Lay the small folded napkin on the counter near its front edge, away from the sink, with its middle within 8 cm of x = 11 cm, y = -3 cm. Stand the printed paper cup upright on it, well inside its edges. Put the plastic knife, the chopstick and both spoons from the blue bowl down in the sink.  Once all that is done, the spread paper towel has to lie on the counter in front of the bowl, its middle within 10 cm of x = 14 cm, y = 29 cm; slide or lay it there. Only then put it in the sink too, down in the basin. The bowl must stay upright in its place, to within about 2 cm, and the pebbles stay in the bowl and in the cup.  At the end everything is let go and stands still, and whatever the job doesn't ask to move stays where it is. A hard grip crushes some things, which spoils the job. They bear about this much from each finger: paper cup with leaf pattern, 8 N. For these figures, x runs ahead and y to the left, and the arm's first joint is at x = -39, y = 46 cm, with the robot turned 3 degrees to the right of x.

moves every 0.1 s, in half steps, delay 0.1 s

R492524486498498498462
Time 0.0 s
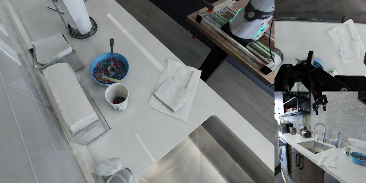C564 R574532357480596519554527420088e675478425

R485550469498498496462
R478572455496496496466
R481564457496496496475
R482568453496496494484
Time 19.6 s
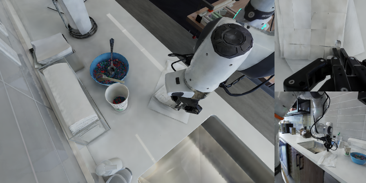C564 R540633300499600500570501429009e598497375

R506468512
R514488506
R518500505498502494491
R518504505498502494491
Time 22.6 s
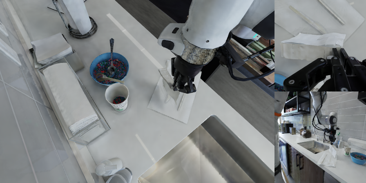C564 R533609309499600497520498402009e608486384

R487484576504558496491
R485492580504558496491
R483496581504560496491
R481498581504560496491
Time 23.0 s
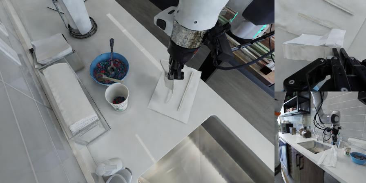C564 R529607321499600498488498401009e610483387

R479500581502560496491
R479500581502560498491
R479500579502560498491
R477500577500558498491
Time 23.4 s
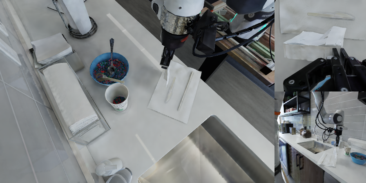C564 R524608333500600500460500408009e610482390

R477500575500558500491
R475500575500558500491
R475502575500560500491
R475502575500560500491
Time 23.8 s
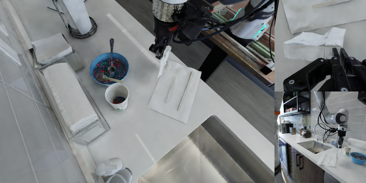C564 R520608344500600500436500423009e610481393

R475502575500560500491
R475502575500558498491
R475502573500558498491
R473502573500558500491
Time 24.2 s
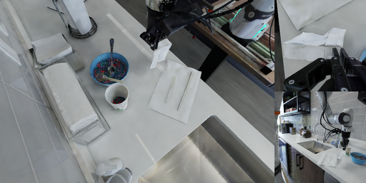C564 R516609356500600500417500445009e610481395

R473502573500560500491
R473506571500560500491
R472508571500560498491
R467514575500556498491
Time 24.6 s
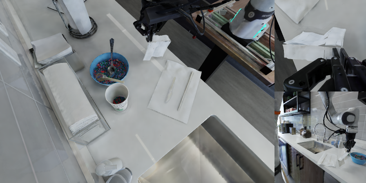C564 R511609367499600499404499471009e609481397

R461520577500552498491
R464522563500540498491
R456530560502534498491
R448536560502532498491
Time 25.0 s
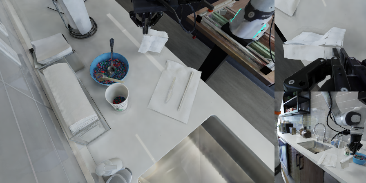C564 R508610378500600499400499490009e607482399

R440542566502532498491
R444538552502526498491
R442540556502524498491
R440542558502524498491
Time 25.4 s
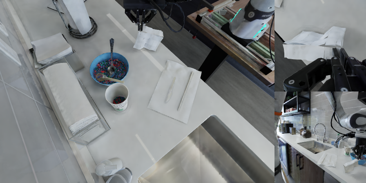C564 R503614387500600499400500503009e603484399

R434544566502524500491
R442540554502520500491
R442542556502514498491
R440544558500508498491
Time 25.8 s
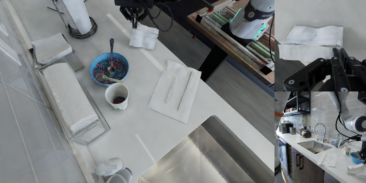C564 R497618396499600499401499513009e597488400

R434546566
R444540554
R442542558
R442544558
